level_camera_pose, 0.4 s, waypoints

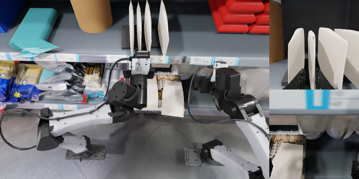R 312 606 416, 3 55 84, 100 2 -5, 94. L 11 430 409, 3 -21 98, 100 1 -3, 15. Camera 915, -1 86 51, 100 1 0
R578651354503555584600502495094 L503607352503479598600501497015

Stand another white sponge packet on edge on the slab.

L504607348509479597600501491016
